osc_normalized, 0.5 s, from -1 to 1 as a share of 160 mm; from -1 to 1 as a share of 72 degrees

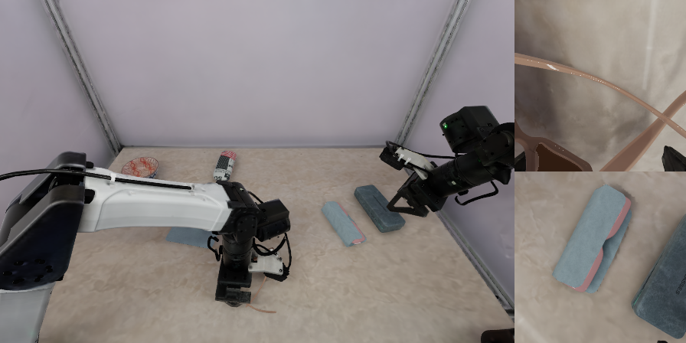R 296 -316 172, 35 36 -86, 71 -70 -1, 59. L 179 51 29, -2 6 -100, -100 6 3, 94. Camera -87 3 579, 76 0 -64, 0 -100 0

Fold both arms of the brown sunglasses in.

[0.000, 0.000, 0.000, 0.000, 0.000, 0.000, -0.25, -0.002, 0.011, -0.136, -0.004, 0.002, -0.011, -0.98]
